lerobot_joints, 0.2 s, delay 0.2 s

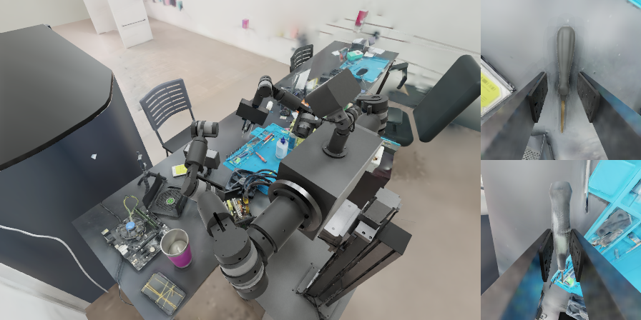R joints 161 -97 57 58 35 -103 -81, 545 -227 81, 23 19 -95, -84 -45 -29, 17. L joints -150 -109 146 -44 -40 90 13, 507 105 24, 5 -9 -100, -91 -42 -1, 35. Camera -127 517 905, 47 -49 -73, -72 -69 0
{"right_j1.pos": 160.8, "right_j2.pos": -96.6, "right_j3.pos": 56.5, "right_j4.pos": 57.5, "right_j5.pos": 35.5, "right_j6.pos": -103.1, "right_j7.pos": -81.1, "right_grip.pos": 20, "left_j1.pos": -149.8, "left_j2.pos": -108.7, "left_j3.pos": 146.5, "left_j4.pos": -44.2, "left_j5.pos": -40.4, "left_j6.pos": 89.7, "left_j7.pos": 13.4, "left_grip.pos": 40}

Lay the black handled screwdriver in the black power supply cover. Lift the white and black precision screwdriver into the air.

{"right_j1.pos": 160.8, "right_j2.pos": -96.6, "right_j3.pos": 56.5, "right_j4.pos": 57.5, "right_j5.pos": 35.5, "right_j6.pos": -103.1, "right_j7.pos": -81.1, "right_grip.pos": 0, "left_j1.pos": -148.3, "left_j2.pos": -108.8, "left_j3.pos": 146.9, "left_j4.pos": -43.2, "left_j5.pos": -39.6, "left_j6.pos": 87.8, "left_j7.pos": 13.9, "left_grip.pos": 38}
